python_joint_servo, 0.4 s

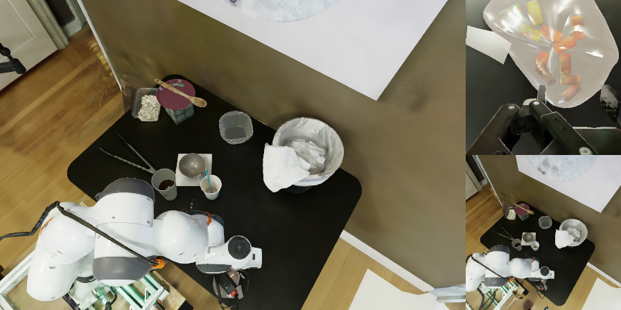R joints -51 34 1 -134 -5 167 -36, 320 -371 31, 0 1 -100, 18 98 1, 61. Camera 164 -451 1291, 38 28 -88, 63 -78 2
arm.servo_j([-0.889, 0.586, 0.015, -2.339, -0.084, 2.917, -0.625])
arm.gripper.move(0.061)

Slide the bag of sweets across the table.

arm.servo_j([-0.797, 0.624, -0.030, -2.278, 0.024, 2.902, -0.379])
arm.gripper.move(0.062)
